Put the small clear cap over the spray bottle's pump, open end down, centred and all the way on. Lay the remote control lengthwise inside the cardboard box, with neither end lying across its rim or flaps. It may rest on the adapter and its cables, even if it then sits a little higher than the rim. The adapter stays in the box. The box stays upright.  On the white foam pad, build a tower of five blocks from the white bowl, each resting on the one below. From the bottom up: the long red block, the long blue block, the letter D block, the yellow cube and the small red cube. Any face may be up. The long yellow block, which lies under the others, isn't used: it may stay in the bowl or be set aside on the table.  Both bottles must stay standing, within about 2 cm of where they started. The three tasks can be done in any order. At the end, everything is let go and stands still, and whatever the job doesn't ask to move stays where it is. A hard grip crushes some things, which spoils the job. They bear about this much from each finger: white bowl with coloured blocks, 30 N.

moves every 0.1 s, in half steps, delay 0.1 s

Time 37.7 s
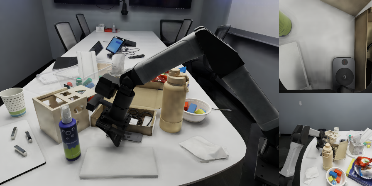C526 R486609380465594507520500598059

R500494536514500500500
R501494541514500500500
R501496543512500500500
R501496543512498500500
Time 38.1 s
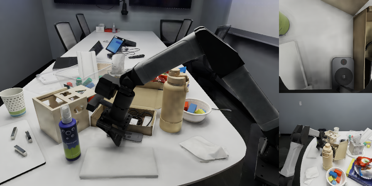C526 R486609381466594508520499598058

R501496545512498500500
R500496547512500500500
R501496545512500502500
R501496545512500502500
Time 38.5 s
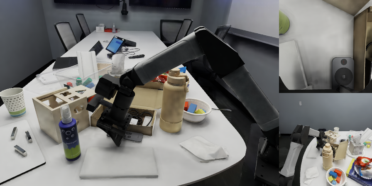C526 R486609381466594508519498598058

R501496545512500502500
R501496545512502502500
R501496545512502502500
R499496542510502502500
R495494532508502503500
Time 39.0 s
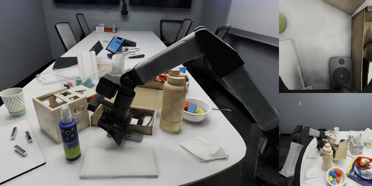C526 R488609384467594511519496598058

R488494512
R484494497
R485494495
R485494495
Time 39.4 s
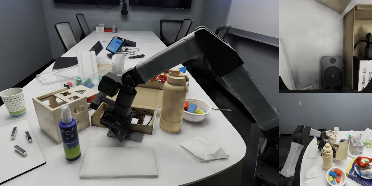C526 R488609387468594513520493598057

R484496497
R484494497
R484494497
R486496498
R486496498
R488496500
R494498497
R501500496
R505502495
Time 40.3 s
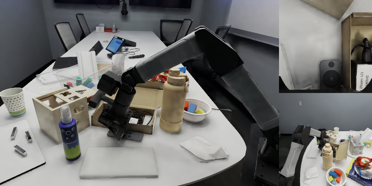C526 R486609388465592514520492598057

R505502495
R505504495
R505504495
R507504495
R507502495
R505500497
R505500497
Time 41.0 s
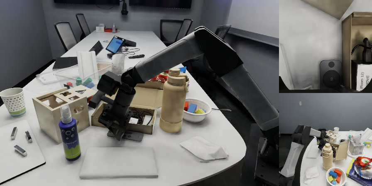C526 R486609388465593514520493598057

hold
hold
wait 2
R500500498496500501500
R501500494489500502500
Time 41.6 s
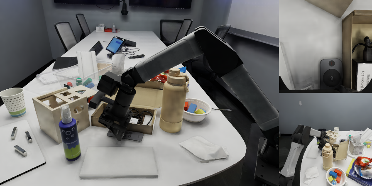C526 R487609387466593514520493598057

R501502492488500502500
R501504492486500502500
R502506498489500502500
R502506500494502501500
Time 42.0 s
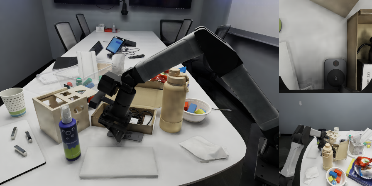C526 R487609385465593508519498598057

R502506502
R502506500
R502506500
R502506502
R502506502
R502506502
R502506502
R502504502
R502504502
R502504502
R502504500
